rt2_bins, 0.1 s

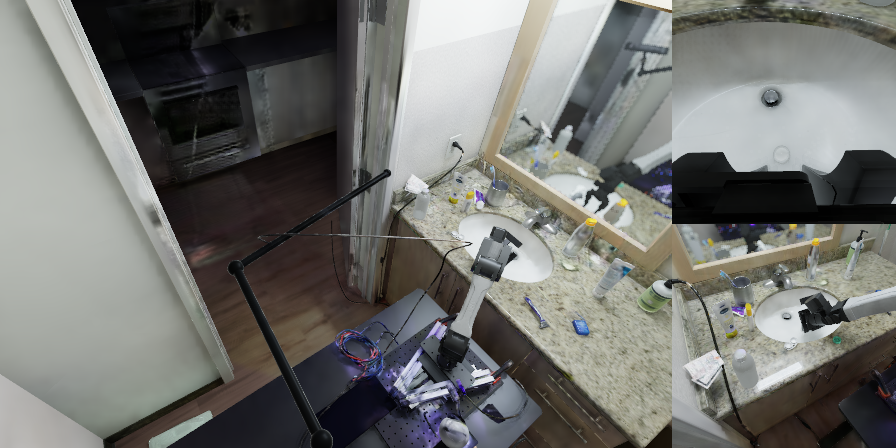R 524 198 -96, 70 -7 -72, -9 -100 1, 52. Camera -613 -234 1185, 39 58 -72, 83 -56 0

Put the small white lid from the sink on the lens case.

0 130 129 126 129 126 129 74
